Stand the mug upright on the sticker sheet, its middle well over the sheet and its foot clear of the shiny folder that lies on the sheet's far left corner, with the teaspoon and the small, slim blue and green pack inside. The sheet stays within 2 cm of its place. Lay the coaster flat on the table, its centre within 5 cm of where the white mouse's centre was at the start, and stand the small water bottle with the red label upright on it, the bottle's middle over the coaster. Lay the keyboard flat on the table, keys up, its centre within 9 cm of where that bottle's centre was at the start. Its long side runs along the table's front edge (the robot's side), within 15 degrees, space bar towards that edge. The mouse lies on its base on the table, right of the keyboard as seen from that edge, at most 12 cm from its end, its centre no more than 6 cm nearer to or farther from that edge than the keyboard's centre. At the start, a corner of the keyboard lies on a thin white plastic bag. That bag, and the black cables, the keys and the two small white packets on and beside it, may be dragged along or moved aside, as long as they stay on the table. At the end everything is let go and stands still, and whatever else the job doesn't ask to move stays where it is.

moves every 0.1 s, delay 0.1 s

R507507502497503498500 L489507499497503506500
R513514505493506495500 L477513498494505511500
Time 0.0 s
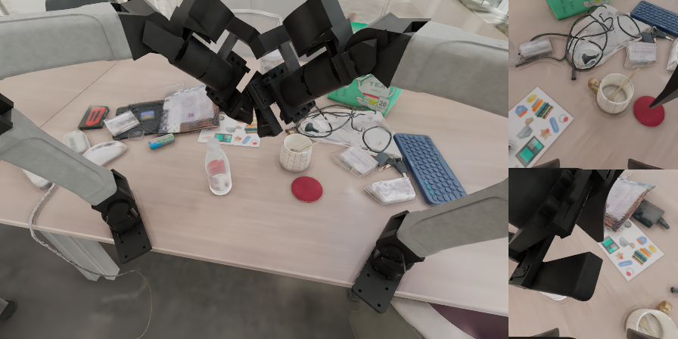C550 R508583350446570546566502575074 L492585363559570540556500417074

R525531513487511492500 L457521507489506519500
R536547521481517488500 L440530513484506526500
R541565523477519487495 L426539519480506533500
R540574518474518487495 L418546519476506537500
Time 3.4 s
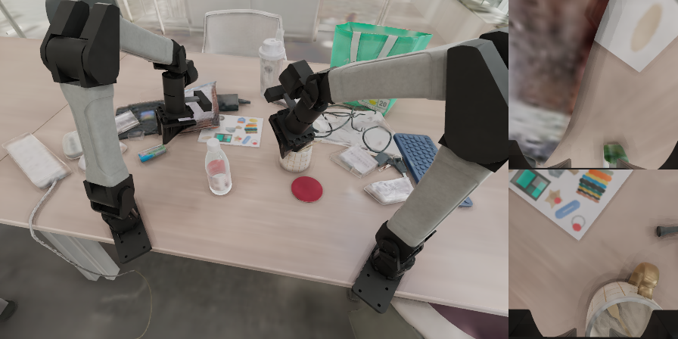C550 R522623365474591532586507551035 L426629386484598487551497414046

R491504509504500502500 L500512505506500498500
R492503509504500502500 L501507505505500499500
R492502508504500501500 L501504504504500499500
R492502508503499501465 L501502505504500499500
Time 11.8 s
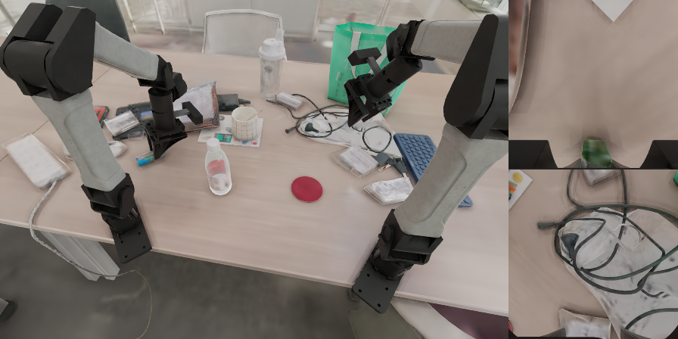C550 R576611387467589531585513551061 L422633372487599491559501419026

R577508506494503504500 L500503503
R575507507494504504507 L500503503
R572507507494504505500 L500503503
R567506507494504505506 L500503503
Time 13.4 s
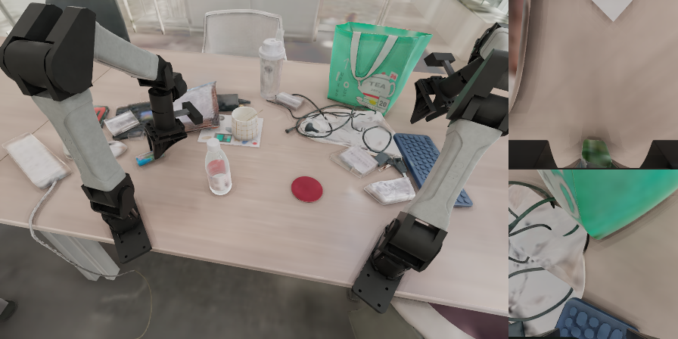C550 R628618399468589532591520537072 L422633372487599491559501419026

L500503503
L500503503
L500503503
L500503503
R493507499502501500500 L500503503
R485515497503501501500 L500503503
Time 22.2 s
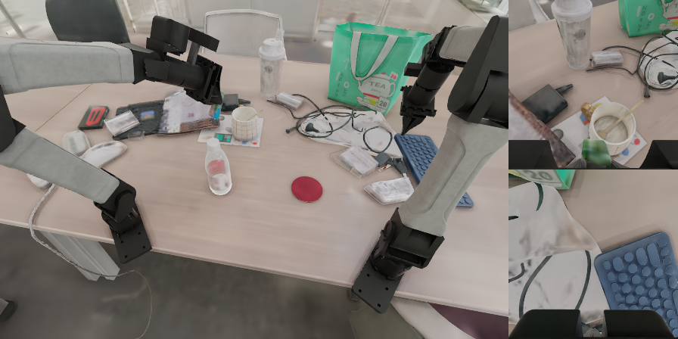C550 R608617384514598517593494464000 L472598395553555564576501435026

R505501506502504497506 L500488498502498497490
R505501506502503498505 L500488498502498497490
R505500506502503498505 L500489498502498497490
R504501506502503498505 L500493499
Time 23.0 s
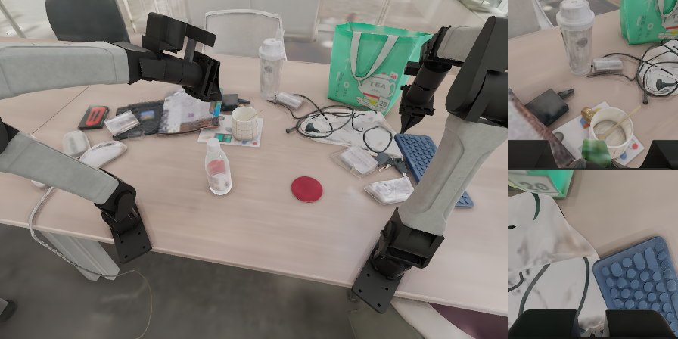C550 R609618386516597518591492460002 L472595394554552566578500437026

R500500500501500500505
R500500499500500500505
R499500498499500500505
R499500498499500500505
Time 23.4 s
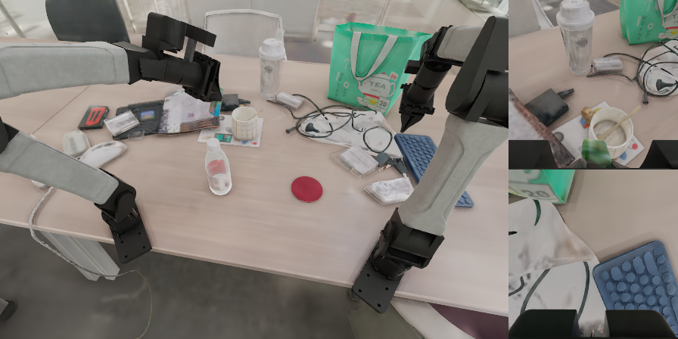C550 R609618386517597519591492460002 L472595394554552566578500437026

R499500497499500500505
R499500497499500501505
R499500497499500501505
R499500498499500501505
R498500498499499501505
R498500498499499501505
R498500498499499501505
R499500498499500500505
R499500498499500500505
R499500498499500500505
R499500498500500500505
R500500498500500500505
R500500499500500500505
R502507504502499500505 L507499507500499500490
R504514509504499499505 L514497513500498500490
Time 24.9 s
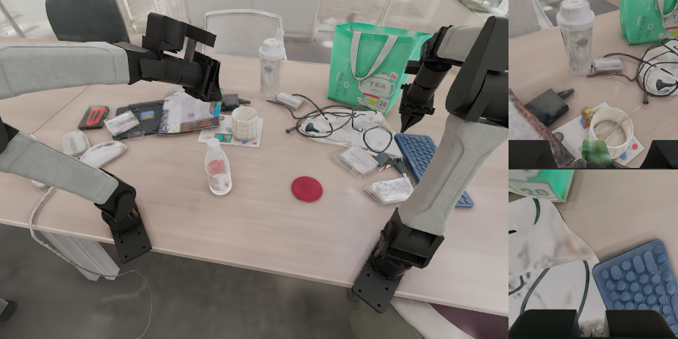C550 R609618386517597519591492460002 L472595394554552566578500437026

R506528512504499499505 L533494524
R506540515503499500505 L549484534502497498490
R507543514502499500505 L556475539505498496490
R506543511501499501505 L553474538507498494490
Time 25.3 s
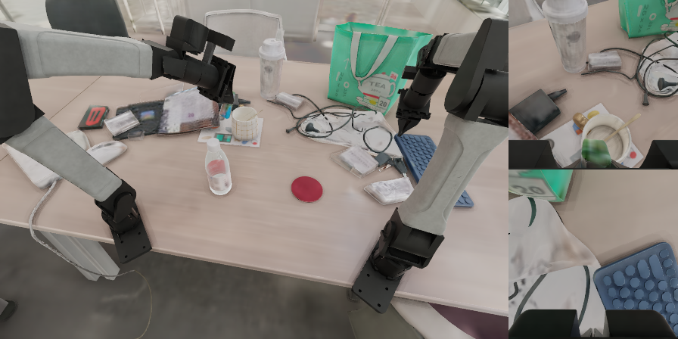C550 R609624387517597519591492460002 L483599399552557564577501436026

R505531507501499500505 L535486528506498494490
R505520506502499500505 L520497519506498494490
R506512506502499500505 L509508510504498496490
R508510505502500500505 L505516505504498496490
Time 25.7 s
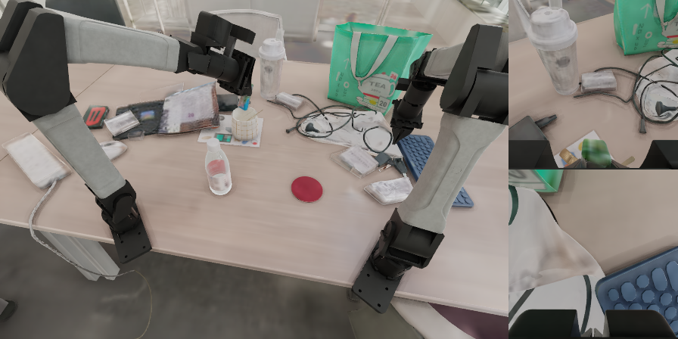C550 R610631388516597517591492460002 L493598407554552566577501436026

R510510504501500500505 L501527499
R512509504501501500505 L500532496500499499490
R515508506502501499505 L500529496
R518505509503501498505 L501524497500500499490
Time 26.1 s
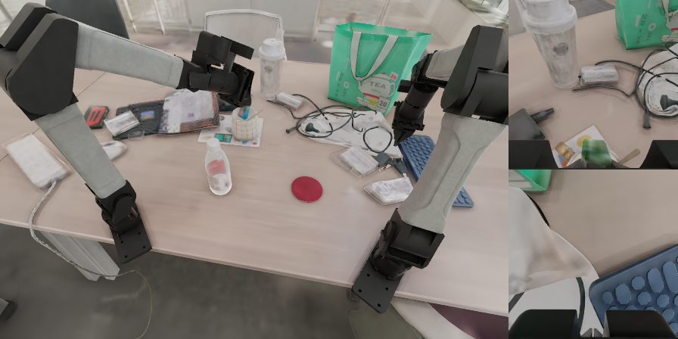C550 R612633387516597516590492458002 L492609405553552567578501437026

R522503511503501496505 L502518499
R525501512503502495505 L502514500500500499490
R531502511503503495505 L502507500
R536502508502504495505 L502503500500500500490
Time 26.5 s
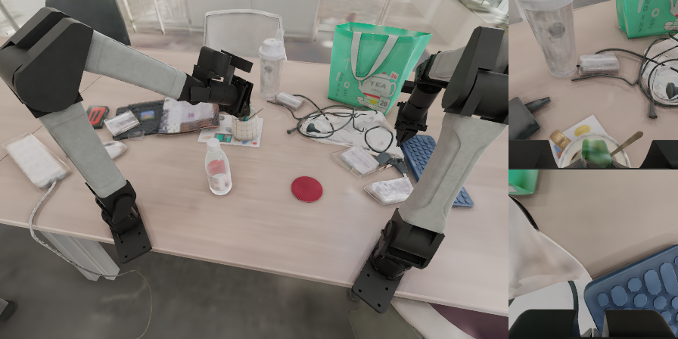C550 R615633388517597516589492456002 L491615403553552566578501437026

R544503505501506495505 L503501501
R549504501499507496505 L502501501
R555504497498509497505 L502501501499499500521
R556504491496510497505 L501501501499499500521
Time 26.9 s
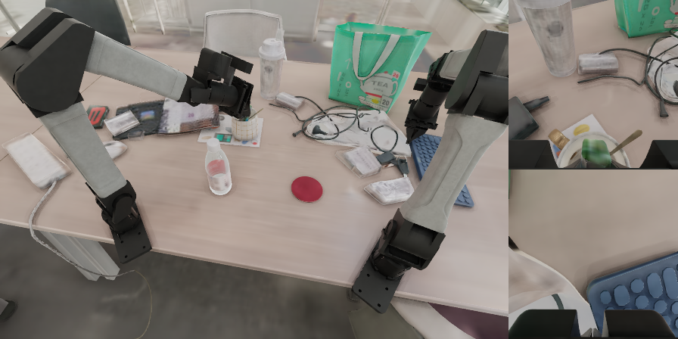C550 R625633391519597518586492450002 L492615403554552566577501437028

R556506485495510498505 L501501501499499500516
R556506481495510498505
R557505478495511498505 L501498501
R558505474495511497505 L501497501
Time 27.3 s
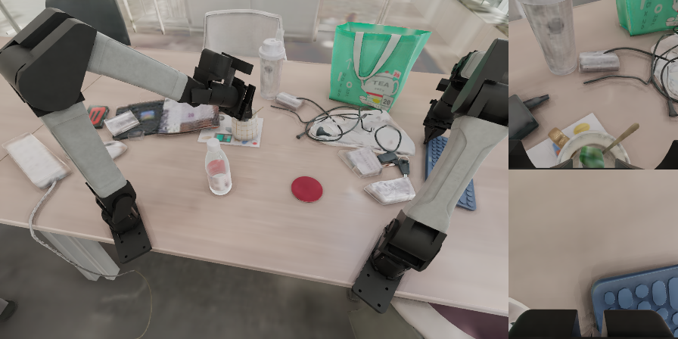C550 R639633390519597515580494440001 L492615403553553566578501437046

R557505470494511497505 L501497501
R554505467494511497505 L501497501
R551505465494510498506 L501497501
R551506462494511498506 L501497501
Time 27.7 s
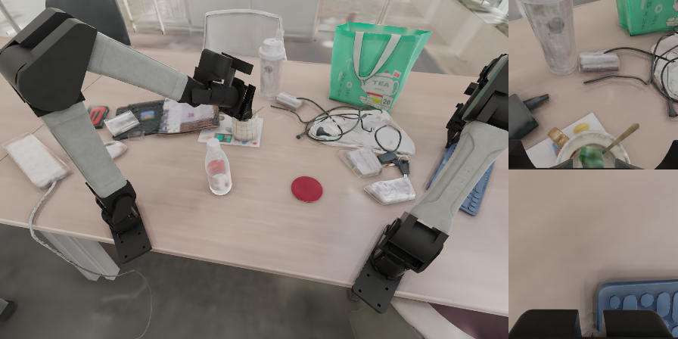C550 R656633384521597512571493430000 L492615403553553566578500437046

R549506459494511498506 L501498501
R548507456494511498506
R545508452494511498506
R543508449493511498505 L499502499
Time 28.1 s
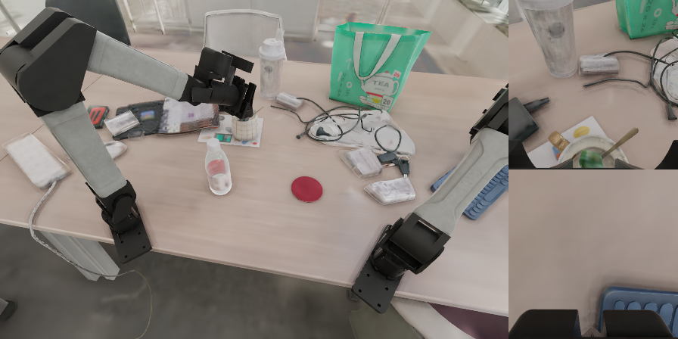C550 R668633376522597510561494421001 L492614404553552567578500437046

R540508446493511499505 L499502499
R538510443493511499506 L499502499
R534510441493511499506 L499502499
R531510440493511500506 L499502499
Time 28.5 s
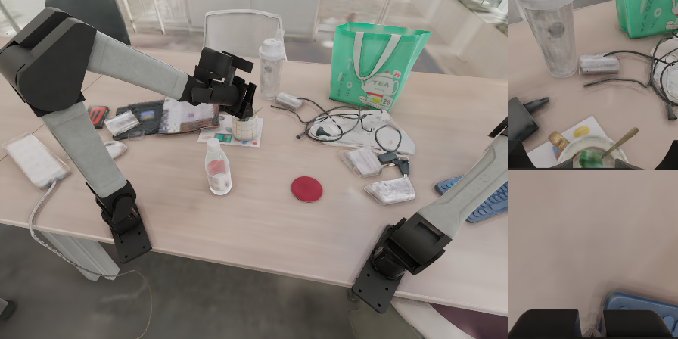C550 R679632364524597508551494414001 L492614404553552567578500437046

R527510439493510500506
R523510438493510500506
R519510436493510500506
R515510432492511501505
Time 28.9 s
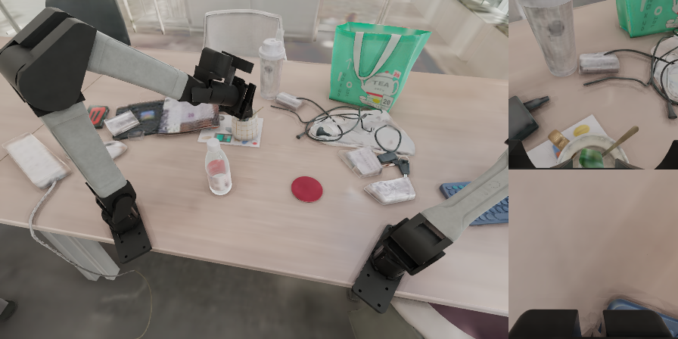C550 R686633353524597507542496409001 L492615404553553566578500437046

R511507430491511501505
R508504428490510501506
R504503436489508501505
R500503446489506502506
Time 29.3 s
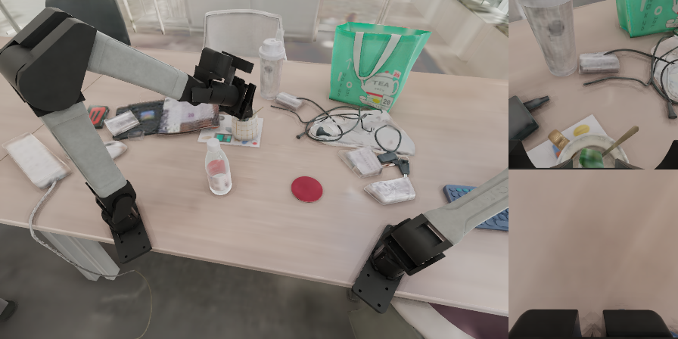C550 R689635341524597505532497405002 L492615404553553566578500437046

R498503458489503502500
R497503466490502502505
R497503467490501502505
R496503467490501502505
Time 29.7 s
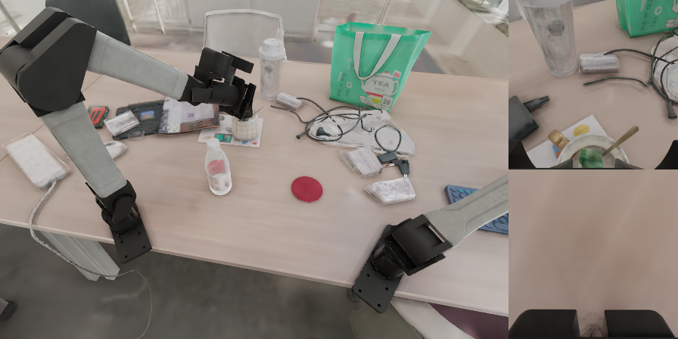C550 R689635339524597505531497405002 L492615404553553566578500437046

R496503467490501502505
R497503467490501502505
R497503467490501502505
R497502467490501502505
R496503467490501502505
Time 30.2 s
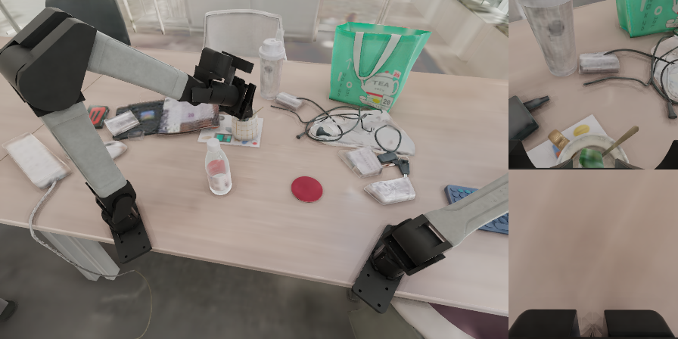C550 R689634339524597504531496405002 L492615404553553566578500437046

R496503469490502502500
R496503475492502502500
R496503482493501502500
R495503487494501502500
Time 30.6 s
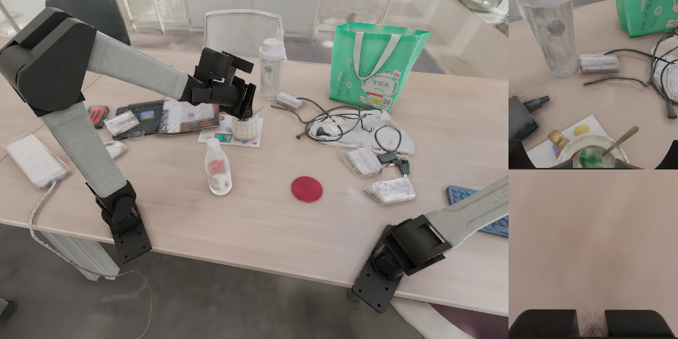C550 R690634334525597499530492405002 L492615404553553566578500437046

R495503490496501502500
R495503492497501503500
R495503493498501503500
R495503494498501503500
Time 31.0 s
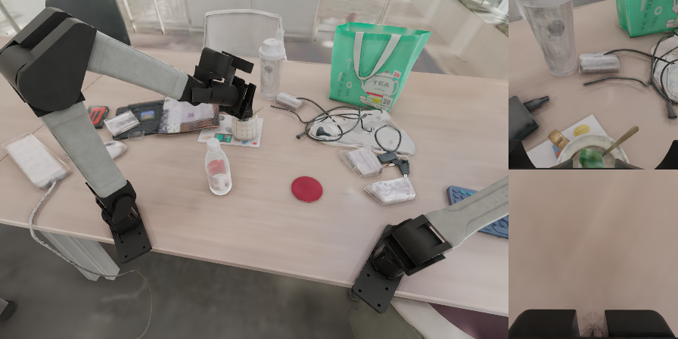C550 R690634333525597498530490405002 L492615404553553566578500437046

R494501496498501503500 L496499495499500501500
R492498498498501504500 L492498490498500502500
R492488501498501505500 L484489481497501503500
R491477505498501505500 L478478472497501503500
R494462514502501502505 L468467466497503502500
R496454525505500498505 L461467462497504503500
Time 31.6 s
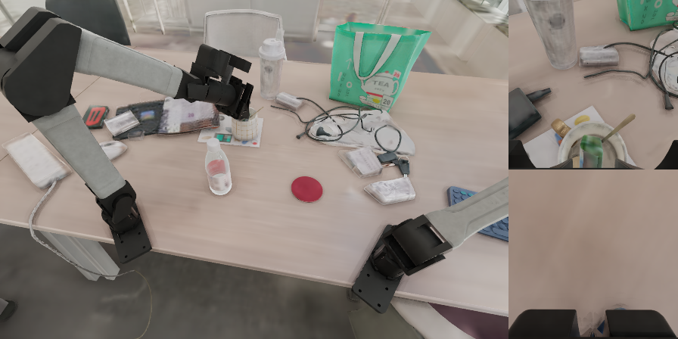C550 R688630328521597491529485405002 L489611400552556565578501437046

R484459535509501495508 L445483461494506506500
R471464540512502493508 L433500460491507509500
R445470542513503494514 L422514461488508510508
R438468549515504490510 L420519459486509511508
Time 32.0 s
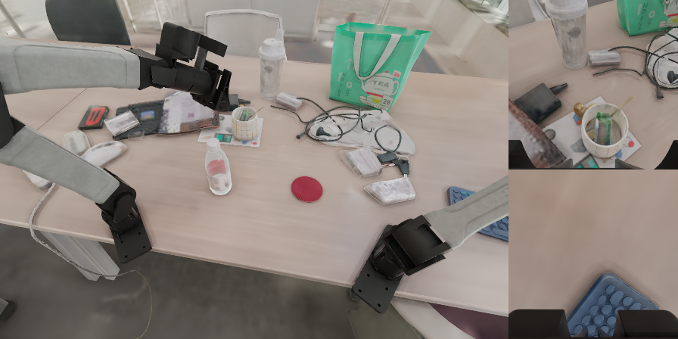C550 R675621325514598486527483405015 L470600391550558564578502437049

R435470552517505487515 L421520459486510509508
R437476552517506487508 L425519458486510508500
R436483550517508489515 L427520457487510507505
R435488548517509491508 L429520457487510506500
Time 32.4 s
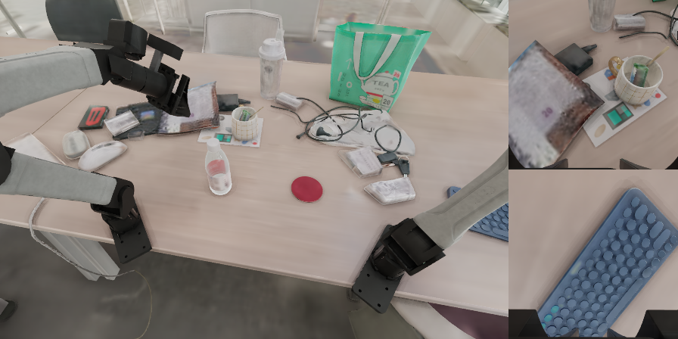C550 R646615328515598486525483405033 L441603385543569558580502439058

R432492546517509492515 L430518459488510506506
R429493544517509493508 L431514463490511507500
R428494544517509493515 L431510470492512508506
R427496543517509494508 L429509475494513509500
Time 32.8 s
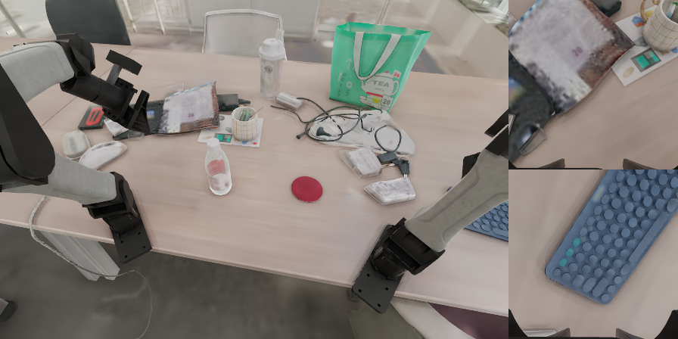C550 R623615330516598487521484404051 L417609375536579549581498442064

R429498542517509496514 L427509478496513509506
R430499539516510499507 L426510480496513510500
R445498535515508500508 L430509484497511510506
R458497531514505502500 L432509486497510510500
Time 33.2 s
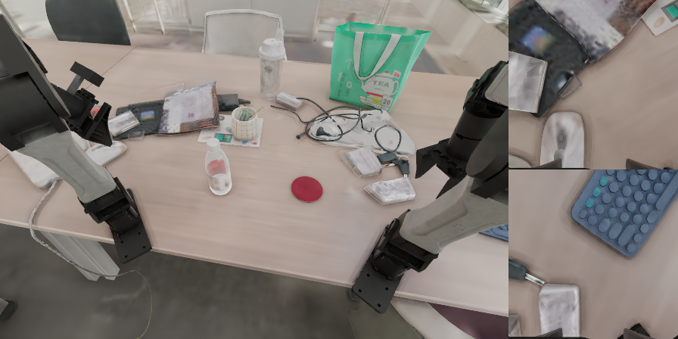C550 R601616334521597492520487403067 L391614368533586540580498440070

R475496527513504502500 L449505490498506508500
R485495526512502502500 L463503493499503505500
R489495525511501502500 L481499496500503504500
R489495525511501503500 L490498499501503503500
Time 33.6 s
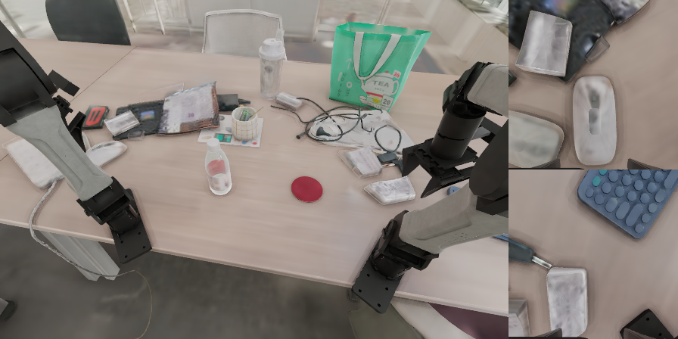C550 R595616335522597493518489402067 L375617365529588537579500439073

R489495525511501503500 L495497499501502502500
R489495525511500503500 L496497499
R490495524511500503500 L495497499
R493495521510500503500 L495497500
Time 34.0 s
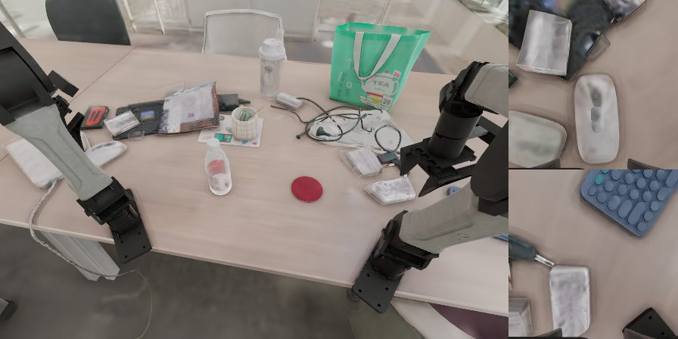C550 R594616336522597494517490402067 L375617365529589536578500437073

R496495518509501502500 L496497500
R498495514507500502500 L498498500
R499496510505500501500
R500496507503499500500
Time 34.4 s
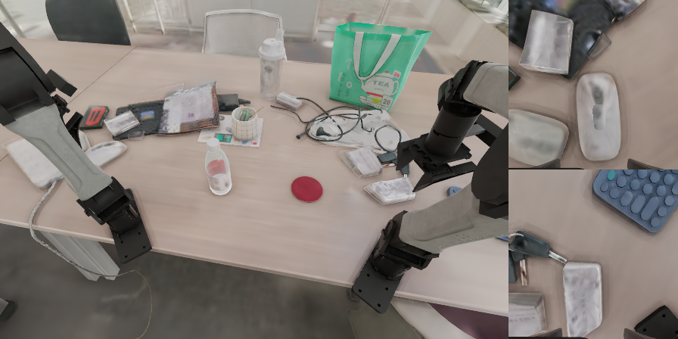C550 R592615340519598500517497401067 L374616365528589537577501437073

R501497503
hold
hold
R501500498
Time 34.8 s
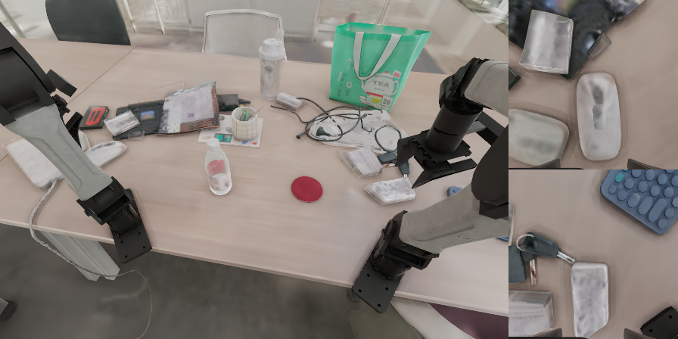C550 R592615341520598502517499401067 L374616365528589537577502437073

R501500498
R501500498
R501500498
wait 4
R498505504501499500500 L503499504501496501500
R496509509504497499500 L505498508501492501500
R499525511504497499500 L510506515502491502500
R502541511504497499500 L513514523504492503500
R503550502500498500500 L515529525504495503500
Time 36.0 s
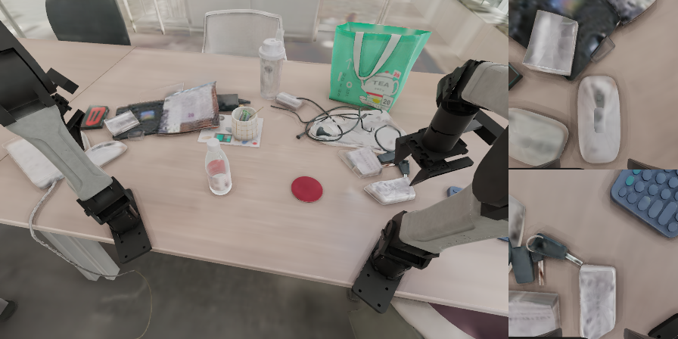C550 R592617344521597507519503402067 L376616367527589537581501441073

R504552498498498501500 L513539524504496503500
R503541497497499502500 L510539520503497502500
R502531495497500502500 L508536517502498501500
R500519495497500502500 L506529513
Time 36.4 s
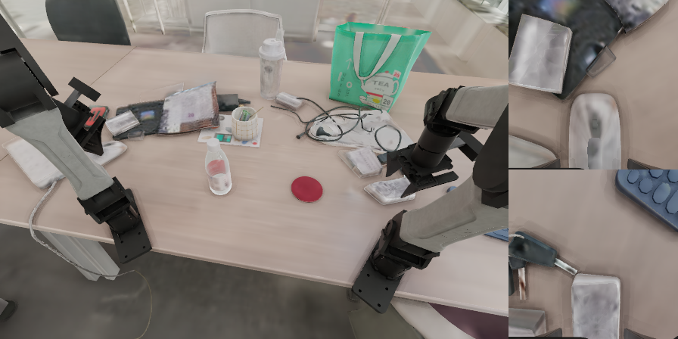C550 R593629343521598505520501402067 L381625372526589538581501442073

R498515493497500502500 L507524507500499500500
R496514491496500503500 L506517503
R496514490496500503500 L505513501499500499500
R496514489495500503500 L505512500
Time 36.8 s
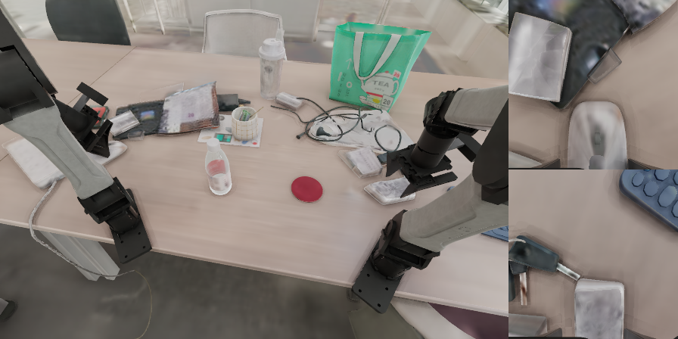C550 R594629344521597507520502402067 L382629374525589539581502442073

R495514489495500503500 L505512499
R495514489495500503471 L505511499
R496511491496500503471 L505510499
R498506495498500502483 L505509499
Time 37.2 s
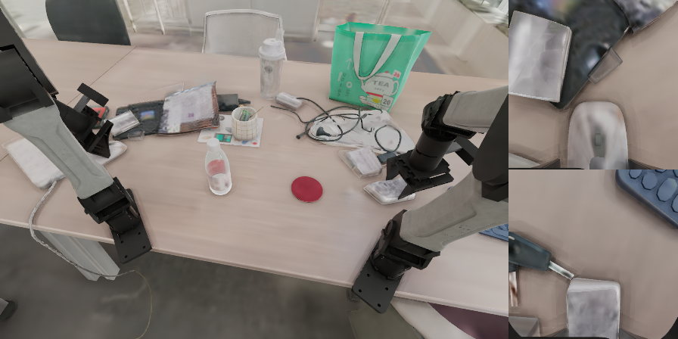C550 R593632343520598504520500402047 L383631374526589538581501442073

R499505496498500501493 L503506500
R499505496498500501492 L501503501
R499504496498500501492
R499505496
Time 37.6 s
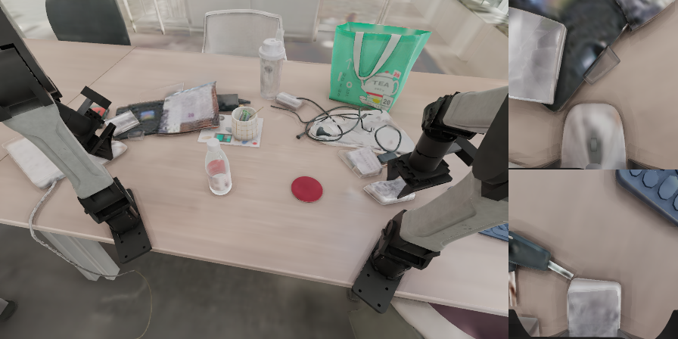C550 R593632343519598504520500402047 L383632374526589538581501442073

R499505496
R499505496 L501500499500500500483
R499505496 L501500499500500500483
R499505496 L500499499500500500493
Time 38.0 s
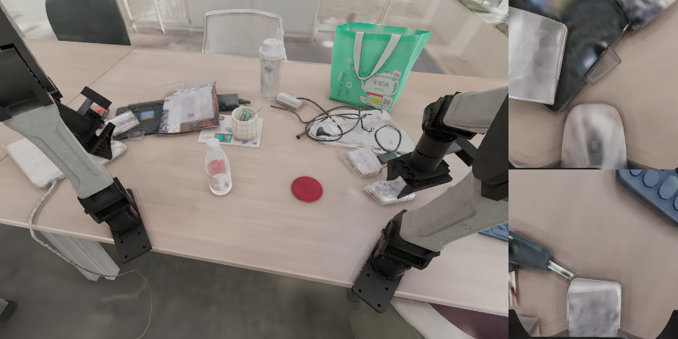C550 R593632343519598505520501402047 L383633374526589538582501442064

R499504496 L501499499500500500494
R499505496 L501499499500500500493
R499505496
R499505496 L501499499500500500504
R499505496
R499505496
R499505496
R499505496
R499505496
R499504496
R499505496
R496499491496500501490 L503494496498500498500
R494493486494500502490 L506488493496499497490
R497480484493498502490 L513475495496499497504
R499466483493497503490 L517462499497499498500
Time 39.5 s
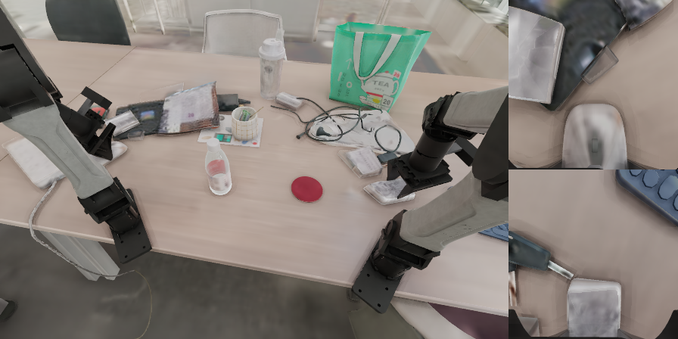C550 R593631342518598502521499402046 L386632372528589535582497442063

R517457483497497501490 L529455513500501500500
R534454485502498499490 L539453524503502502500
R551464473503500498490 L557460529503505502500
R559474463502500499490 L568466529502505501500
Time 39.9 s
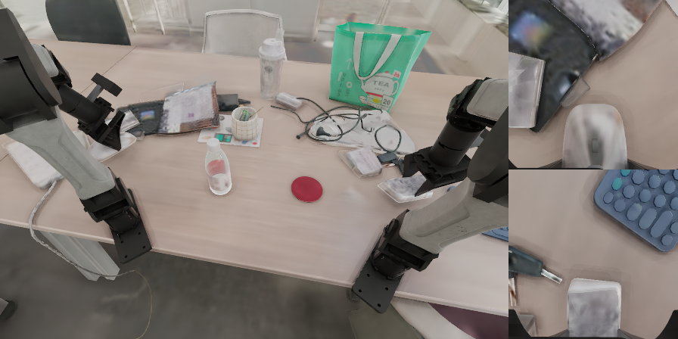C550 R603621337518598502517499401046 L399621377530589534577499436063

R558483450501499499490 L573469528501505500500
R554487445501497499490 L573469528502504500500
R546493438501496499490 L573469527503505500500
R542497434501496497490 L575470527504505500500
